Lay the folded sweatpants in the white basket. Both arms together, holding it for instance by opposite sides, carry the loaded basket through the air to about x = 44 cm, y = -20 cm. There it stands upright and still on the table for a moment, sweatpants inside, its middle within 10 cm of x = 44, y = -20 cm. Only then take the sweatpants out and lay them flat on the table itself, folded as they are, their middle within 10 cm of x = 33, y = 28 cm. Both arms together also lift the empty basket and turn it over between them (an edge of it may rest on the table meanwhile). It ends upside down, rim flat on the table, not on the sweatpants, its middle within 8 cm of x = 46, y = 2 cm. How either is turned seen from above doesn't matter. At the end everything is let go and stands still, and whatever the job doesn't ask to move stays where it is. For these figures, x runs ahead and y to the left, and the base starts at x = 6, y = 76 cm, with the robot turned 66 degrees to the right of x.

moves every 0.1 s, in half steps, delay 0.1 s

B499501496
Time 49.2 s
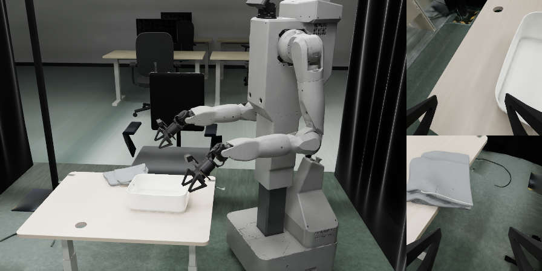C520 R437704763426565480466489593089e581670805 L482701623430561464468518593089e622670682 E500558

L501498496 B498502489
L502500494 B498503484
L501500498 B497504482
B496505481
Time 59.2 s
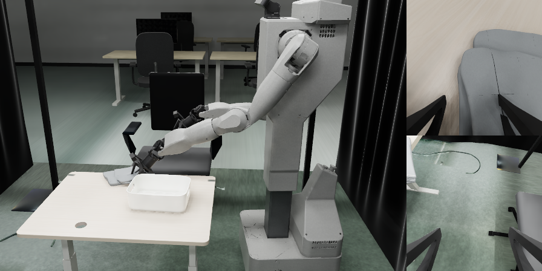C520 R458704804424565503495489599089e608670800 L411732707434573482460486591066e544646696 E500558

L502502502
L502502504
L502504502
L502502504
L502502504
hold
L502508502500500500460
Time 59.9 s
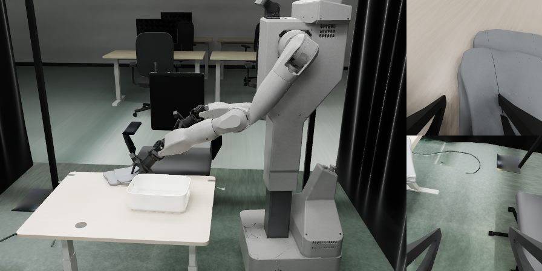C520 R458704804424565503495489599089e608670800 L411732707433572482460486591066e544646696 E500558

L502512502500500500460
L504512494498498498460
L504508492498500498460
L504506492498500498460
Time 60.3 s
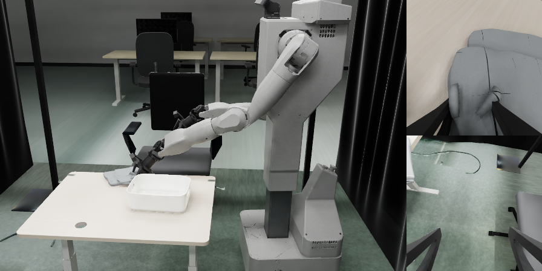C520 R458704804424565503495489599089e608670800 L410732708432572483461484591043e543646697 E500558

L506508494498498498460
L504506494
L504506492
L504506494
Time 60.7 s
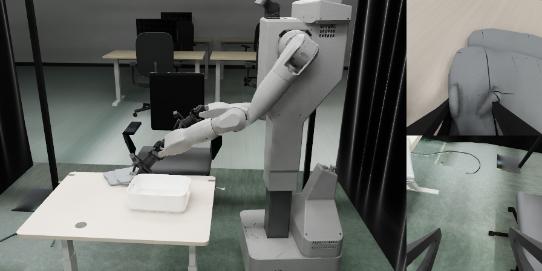C520 R458704804424565503495489599089e608670800 L410733708432572483461484591043e543646697 E500558

L504506494
L504504494
L504504496
L502502498500500498460
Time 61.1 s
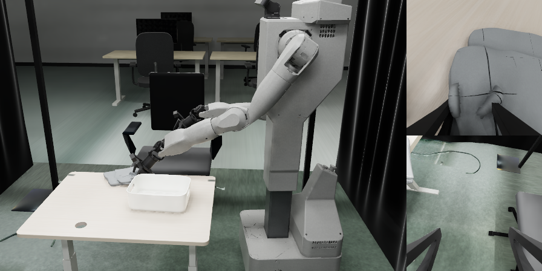C520 R458704804424565503495489599089e608670800 L411733708433572482460485590040e543645697 E500558

L502502498500500500463
L500502498500502500463
L502502498500502500463
L500486502
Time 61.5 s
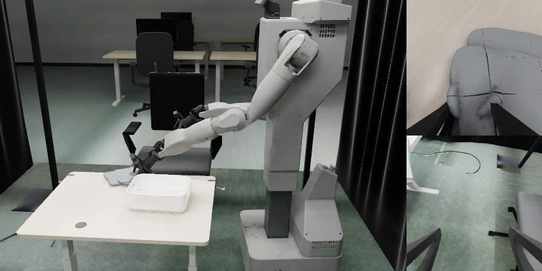C520 R458704804424565503495489599089e608670800 L411733708433572483460485591038e544646697 E500558

L498472504
L492436510
L483404520502500502490
L473376531504496506490
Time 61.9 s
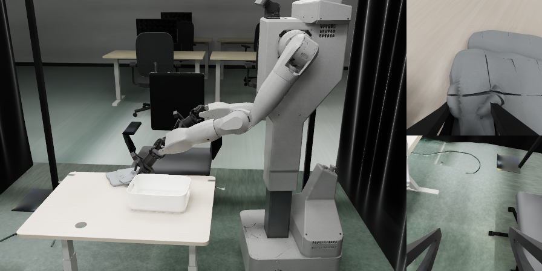C520 R458704804424565503495489599089e608670800 L413729707436574481460489591038e547649695 E500558

L469366537504492508490
L465360543502490510490
L464362553502488510490e483484528
L466362555502490514490
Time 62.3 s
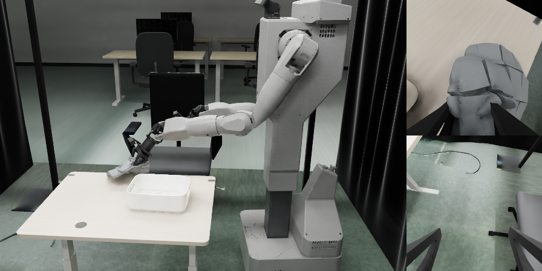C520 R458704804424565503495489599089e608670800 L411709709438574474452490587038e549650696 E500558

L463354549499492518490
L467350537493494526490
L473354533491496530490
L485366520493500530490
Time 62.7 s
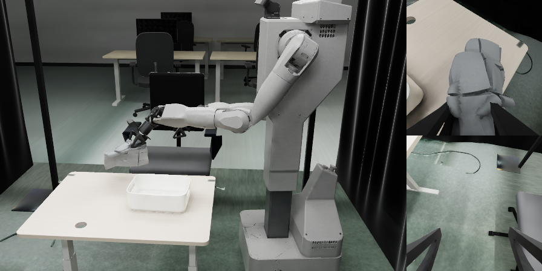C520 R458704804424565503495489599089e608670800 L407686714433567467448490585038e548649699 E500558

L498382508495504526490e522514507
L521418483500510516490e542530491
L541458465506514506490
L539480469508514502490
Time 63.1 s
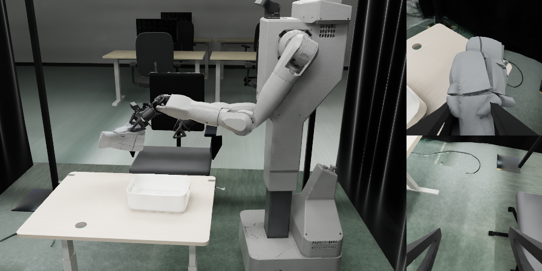C520 R458704804424565503495489599089e608670800 L409668714424557468453487587038e552652699 E500558

L539486457508514502490
L541484455510516500490e553530474
L545474453510518500490e555530474
L529480471506510502490
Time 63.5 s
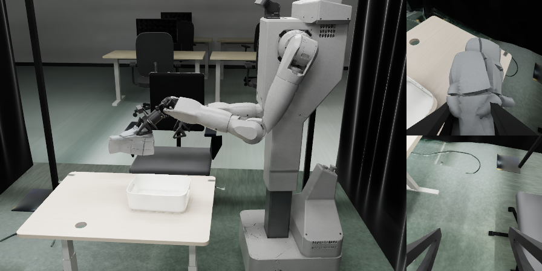C520 R458704804424565503495489599089e608670800 L419669704424561478461484591038e563659690 E500558

L528484485508514502490
L535480471510518500490
L547474459512520500490
L527480457506508502490
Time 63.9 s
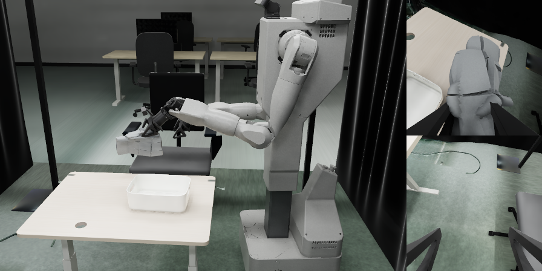C520 R458704804424565503495489599089e608670800 L426669702424564489470481593038e569662686 E500558

L529486463506510502490
L537484473510516500490
L547476465512520500490
L527480461506510502490
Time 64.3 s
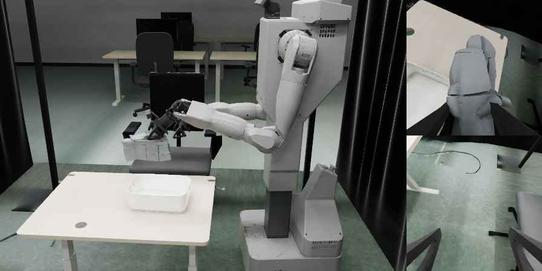C520 R458704804424565503495489599089e608670800 L435670692426567500479476595038e577665675 E500558

L529482461506510502490e523496419
L537482467510516500490e529490401
L549478462510522500490e538484385
L534480451504512502490e527482403
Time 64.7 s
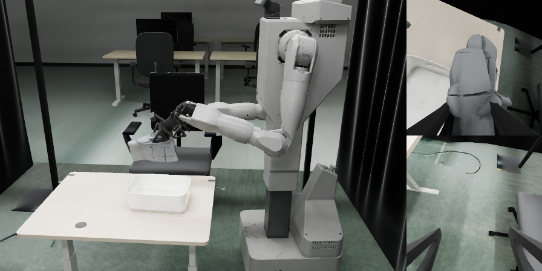C520 R458704804424565503495489599089e608670800 L443670686428569510487472595038e583665663 E500558

L529486455504510500490
L525482473506510500490
L524478489508512502490e518474423
L518480487506510504490e515466412
